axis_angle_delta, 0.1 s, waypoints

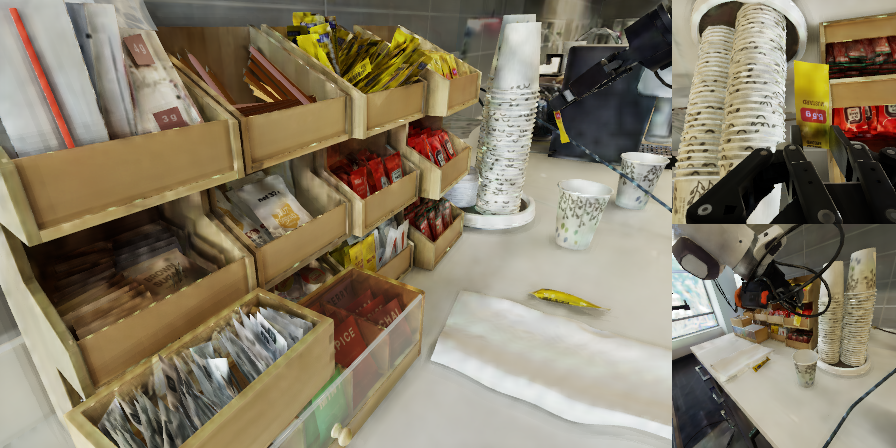R 539 -270 269, 76 -8 -65, 10 99 -1, 30. Camera 410 501 375, 56 -71 -42, -79 -61 -2

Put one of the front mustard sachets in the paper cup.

position: -0.4 -1.7 -1.4; rotation: -0.12 0.20 -0.97 1.8; gripper: 3.0
